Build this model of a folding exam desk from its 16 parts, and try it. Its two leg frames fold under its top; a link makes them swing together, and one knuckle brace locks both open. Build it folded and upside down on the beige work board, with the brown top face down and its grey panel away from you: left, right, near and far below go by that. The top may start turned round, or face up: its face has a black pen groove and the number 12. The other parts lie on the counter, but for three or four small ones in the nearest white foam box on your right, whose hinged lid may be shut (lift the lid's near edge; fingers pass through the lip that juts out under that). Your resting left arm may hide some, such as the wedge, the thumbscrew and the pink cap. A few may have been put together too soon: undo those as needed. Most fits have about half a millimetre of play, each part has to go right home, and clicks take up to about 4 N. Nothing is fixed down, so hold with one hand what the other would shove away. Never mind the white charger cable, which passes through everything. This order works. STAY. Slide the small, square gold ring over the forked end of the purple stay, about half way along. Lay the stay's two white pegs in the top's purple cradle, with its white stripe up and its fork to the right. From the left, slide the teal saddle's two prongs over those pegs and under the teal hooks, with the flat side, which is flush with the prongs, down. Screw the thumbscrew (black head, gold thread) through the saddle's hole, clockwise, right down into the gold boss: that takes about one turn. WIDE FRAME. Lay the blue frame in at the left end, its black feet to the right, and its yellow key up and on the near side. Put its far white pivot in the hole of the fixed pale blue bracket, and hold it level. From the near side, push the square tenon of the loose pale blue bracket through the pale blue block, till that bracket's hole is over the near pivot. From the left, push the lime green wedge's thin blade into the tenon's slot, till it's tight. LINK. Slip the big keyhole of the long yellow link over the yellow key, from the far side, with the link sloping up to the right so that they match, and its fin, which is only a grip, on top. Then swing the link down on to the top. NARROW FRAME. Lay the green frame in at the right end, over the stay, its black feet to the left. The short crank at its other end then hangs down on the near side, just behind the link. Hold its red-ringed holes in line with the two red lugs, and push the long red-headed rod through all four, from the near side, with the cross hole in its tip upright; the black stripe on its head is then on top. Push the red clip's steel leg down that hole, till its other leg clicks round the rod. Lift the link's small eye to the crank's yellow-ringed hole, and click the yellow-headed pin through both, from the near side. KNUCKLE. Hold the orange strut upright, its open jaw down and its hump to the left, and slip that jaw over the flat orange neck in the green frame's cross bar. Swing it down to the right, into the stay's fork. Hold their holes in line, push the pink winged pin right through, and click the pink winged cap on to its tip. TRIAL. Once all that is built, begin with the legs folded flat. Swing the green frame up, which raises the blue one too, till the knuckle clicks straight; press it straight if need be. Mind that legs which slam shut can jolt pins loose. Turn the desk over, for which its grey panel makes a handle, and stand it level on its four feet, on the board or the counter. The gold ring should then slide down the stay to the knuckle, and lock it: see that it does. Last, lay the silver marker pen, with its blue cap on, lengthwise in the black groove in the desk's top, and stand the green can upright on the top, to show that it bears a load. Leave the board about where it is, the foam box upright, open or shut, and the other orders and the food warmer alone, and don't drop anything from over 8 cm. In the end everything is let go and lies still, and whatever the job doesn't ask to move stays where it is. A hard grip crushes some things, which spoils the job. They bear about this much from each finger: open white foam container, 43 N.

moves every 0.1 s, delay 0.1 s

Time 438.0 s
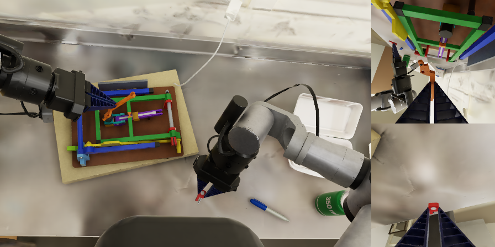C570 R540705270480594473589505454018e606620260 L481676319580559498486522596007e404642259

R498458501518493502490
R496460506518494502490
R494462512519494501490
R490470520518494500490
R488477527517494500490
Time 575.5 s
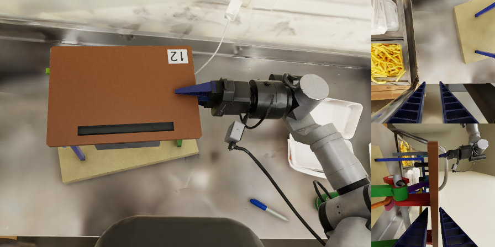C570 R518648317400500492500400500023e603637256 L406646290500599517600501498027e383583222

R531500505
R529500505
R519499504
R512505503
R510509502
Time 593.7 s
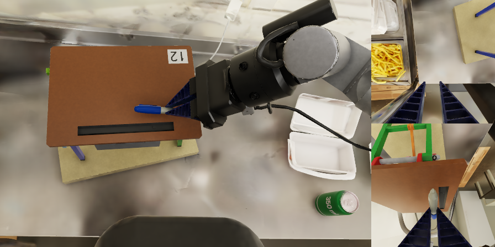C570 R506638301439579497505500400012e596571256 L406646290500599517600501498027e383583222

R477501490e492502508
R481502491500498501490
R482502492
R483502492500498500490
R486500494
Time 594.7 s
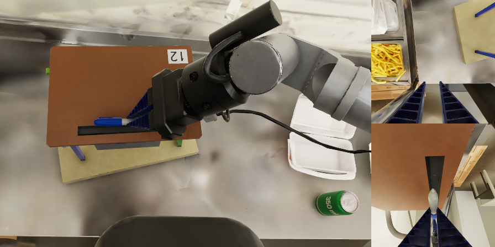C570 R491640296439579494510500400012e588571262 L406646290500599517600501498027e383583222

R492500496500499501490e498504504
R495500497e500505504
R498500498
hold
hold
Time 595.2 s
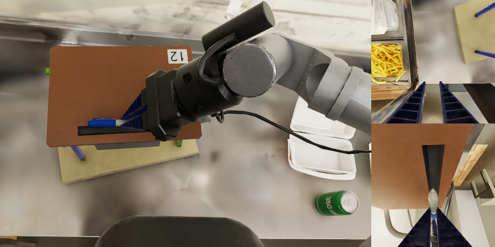C570 R488640296438579494510500401012e587571262 L406646290500599517600501498027e383583222

hold
R500501499
R501502499
R501502499
R501502500
R501502500
R502502500
R502502500
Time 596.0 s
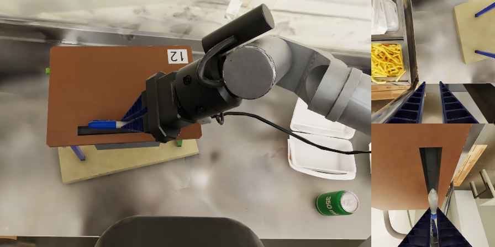C570 R489640295438579494511500401012e587572262 L406646290500599517600501498027e383583222

R501502501
R501502501
R502503501
R502503500
R502502500
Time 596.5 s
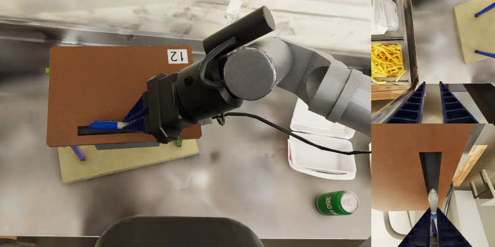C570 R489641295438579494511500401012e588572262 L406646290500599517600501498027e383583222

R501503500
R501504501
R501506501
R500507501
R500507500
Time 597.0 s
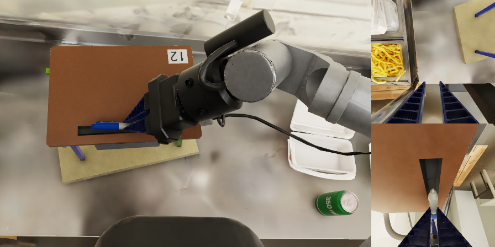C570 R490643295438578494510500401012e588573263 L406646290500599517600501498027e383583222

R500507499
R500508499
R500508499
R500505500
hold
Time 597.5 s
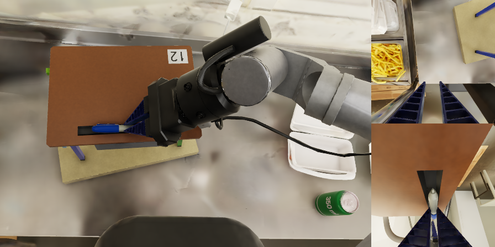C570 R489646295438578494510500401012e588573263 L406646290500599517600501498027e383583222

R500500500
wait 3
R500500500500500500540
R500500500500500500540
R500500500500500500540
R500500500500500500540
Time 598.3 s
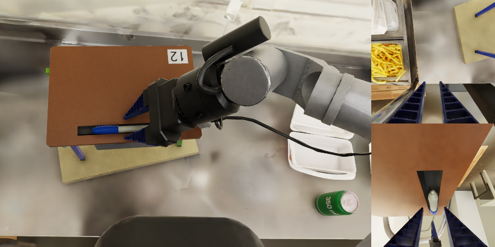C570 R489646295438578494510500401061e588573263 L406646290500599517600501498027e383583222

R500500500500500500533
R500500500500500500519
R500500500500500500506
hold
hold
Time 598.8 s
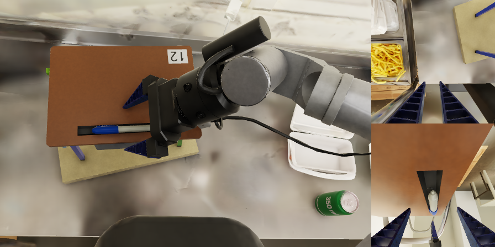C570 R489646295438578494510500401086e590573262 L406646290500599517600501498027e383583222

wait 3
R512490500500501500500
R525481500500503499500
R532486497499507497500
R534496492499509496500
R535501490499509496500
R520500494500505498500
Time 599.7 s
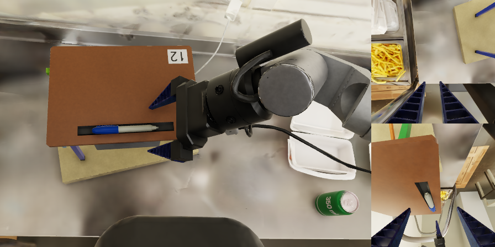C570 R506641292442581500497498400086e599570251 L406646290500599517600501498027e383583222

R520500493500505497500
R530501492499508496500
R535501490499510496500
R520500493500506498500
R520500493500505499500
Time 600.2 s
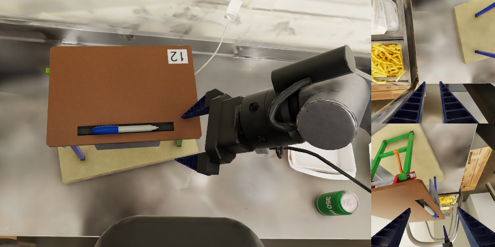C570 R517641289447584506485498401086e608571240 L406646290500599517600501498027e383583222

R530501492499508498500
R535501490499510497500
R519500494500506498500
R519500494501505498500
R529501492500508498500
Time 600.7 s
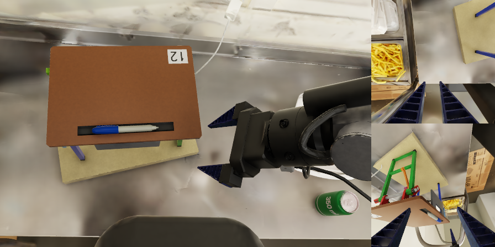C570 R531641285452587512472498404086e616577229 L406646290500599517600501498027e383583222

R534501490500510498500
R519500494500506499500
R518501495501506499500
R528504493501509498500
R533505491501510498500
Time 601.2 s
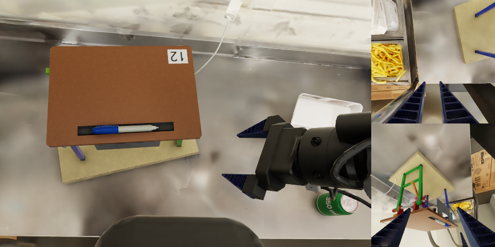C570 R545642281457588519457499410086e622589218 L406646290500599517600501498027e383583222

R519502494501505499500
R519505495501506500500e506528485
R528509493501509499500e506537478
R531511491501510499500
R531512492502511499500
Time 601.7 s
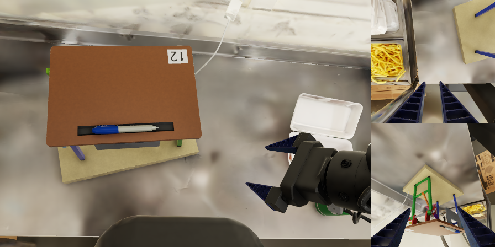C570 R559646277462589527444501417086e625605206 L406646290500599517600501498027e383583222

R531515492501511500500
R531516491501510500500
R531516492502511499500
R530516492502511499500
R530516491501511500500
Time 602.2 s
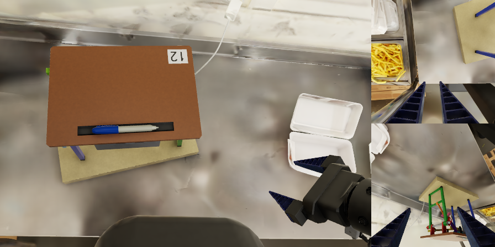C570 R577655272470588537427504431086e620621190 L406646290500599517600501498027e383583222

R518510495501506500500
R518510495501506500500
R527514494502510500500
R532517492502512501500
R519509495501507501500
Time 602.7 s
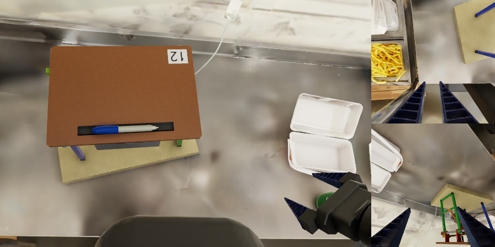C570 R589661269475587543418505443086e612630178 L406646290500599517600501498027e383583222

R519509495501507501500
R527514494503509501500
R532517492503511501500
R519510495501507501500
R519510495501507501500
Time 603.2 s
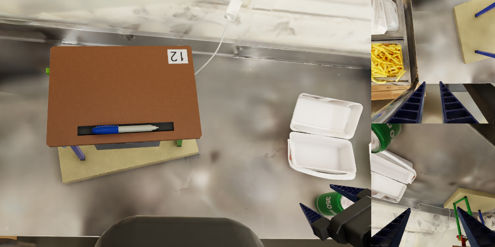C570 R599667266480585548412506453086e604636171 L406646290500599517600501498027e383583222

R527514493503509501500
R532517491503511502500
R519510495501507502500
R519510495502507502500
R527514494503509502500
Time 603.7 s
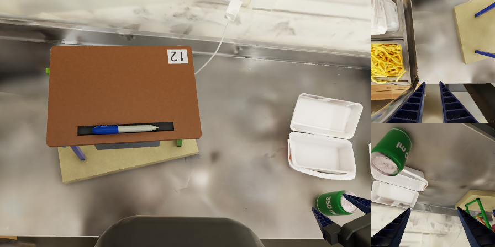C570 R612673262486582555406506467086e597641167 L406646290500599517600501498027e383583222

R532517491503511503500
R519510495502507501500
R519510495502507502500
R527514494504508502500
R530516492504510503500
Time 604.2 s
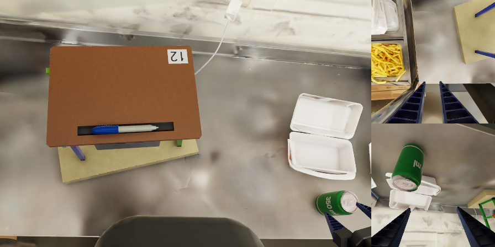C570 R625680259492578561402504481086e592645165 L406646290500599517600501498027e383583222

R519510495502507502500
R516508496502505501500
R516509496502505501500
R515509495502505502500
R512507496502504502500
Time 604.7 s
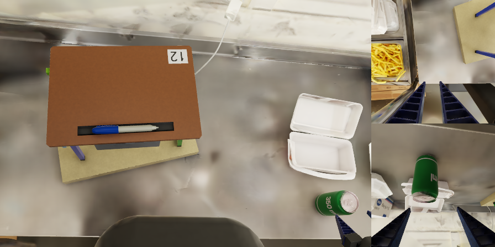C570 R633684256495576565401502490086e590648166 L406646290500599517600501498027e383583222

R510505497502504502500
R508504498501503501500
R507503499
R508503499501502500500
R508503498501503500500e498506503
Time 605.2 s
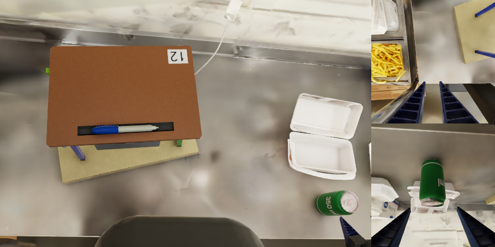C570 R637686256496575566400501494086e589649166 L406646290500599517600501498027e383583222

R507504497501503501500
R504502499
R502501499
hold
hold
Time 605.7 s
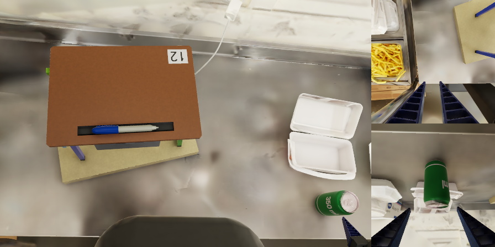C570 R638687255497574567400500496086e589651168 L406646290500599517600501498027e383583222

R498508509500500500507
R495517518500500500507
R495512514
R496510512
R497512513
R495513514
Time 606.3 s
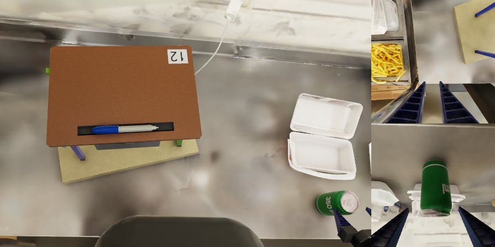C570 R637693262497574567400500496093e589653171 L406646290500599517600501498027e383583222

R498508508
R499507506
R500507506
R499507506
R499506505
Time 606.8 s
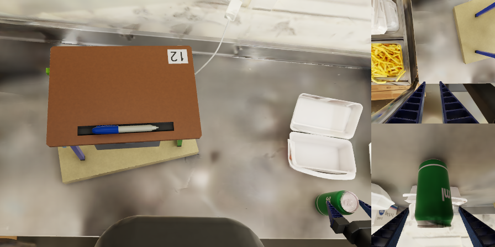C570 R636697266497574567400500496093e589656173 L406646290500599517600501498027e383583222

R499506505
R500505503
R500505503
R501505503
R500503502
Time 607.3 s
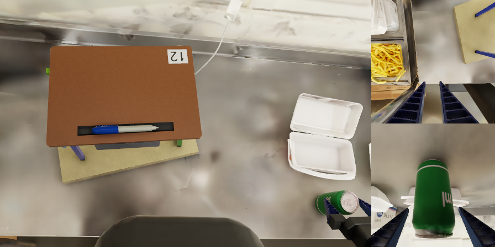C570 R635699268497574567400500496093e589657175 L406646290500599517600501498027e383583222

hold
hold
hold
R500501500500500500460
R500501500500500500460
R500500500500500500460
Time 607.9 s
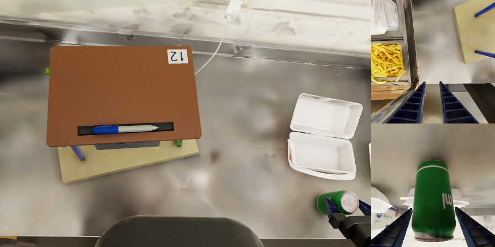C570 R636700269497574567400500496066e589657175 L406646290500599517600501498027e383583222

R500500500500500500460
R500500500500500500460
R500500500500500500460
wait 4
R499485502
R497470503
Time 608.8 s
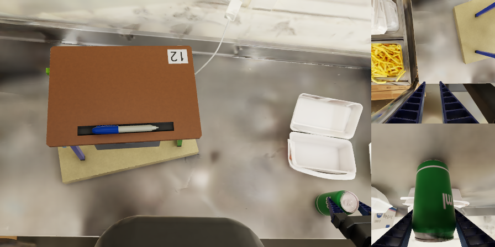C570 R635697268497575566400499497066e591656175 L406646290500599517600501498027e383583222

R486459516502495499490
R473460526502492499490
R466461531501491499490
R465462531501491499490
R465463532501491499490
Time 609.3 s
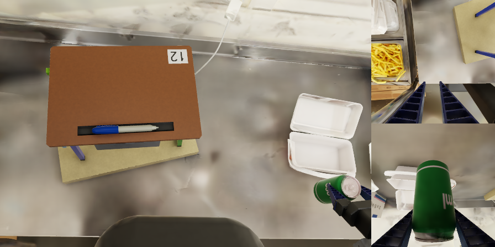C570 R623681279490575566401499486066e598652179 L406646290500599517600501498027e383583222

R465463532502491499490
R464463531502490499490
R464464531501491499490
R464464531501491499490
R464463530502491499490
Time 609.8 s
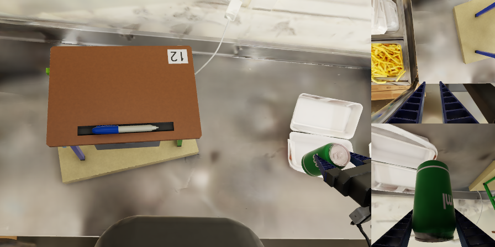C570 R605662297480575563404499471066e612644194 L406646290500599517600501498027e383583222

R465463530501491500490
R465464530501491500490
R466464530501491499490e516476545
R465464531502491500490e512473545
R465463531502492500490
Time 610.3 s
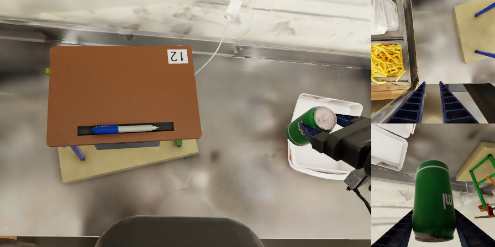C570 R589647311471575560410500457066e621632212 L406646290500599517600501498027e383583222

R466464530501492500490
R466463530501492500490
R467463531501492500490
R465463529502492500490
R463464527502493500490
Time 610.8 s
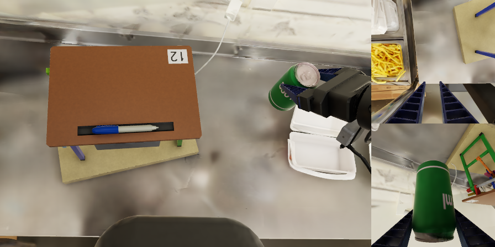C570 R572630326463575555417500445066e623614232 L406646290500599517600501498027e383583222

R463472518501494501490
R465479510501494501490
R466484507501494500490
R465487503502495500490
R463491498502495501490
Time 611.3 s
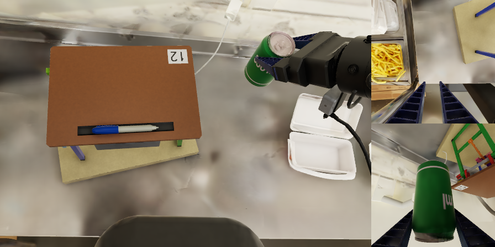C570 R554622332457574551423500436066e617607247 L406646290500599517600501498027e383583222

R462494494501494500490
R478494496501496500490
R478495495501496500490
R471498492501496501490
R462498489501494501490
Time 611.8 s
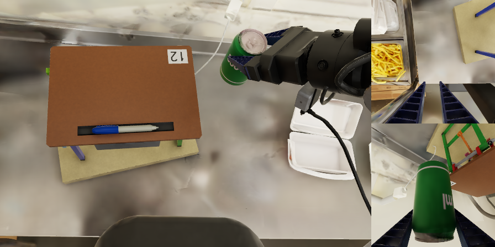C570 R539622329453575547428499431066e612608254 L406646290500599517600501498027e383583222

R478497494502496500490
R478497494502496500490
R471498493501496500490
R462498488501494501490
R478497494501497501490
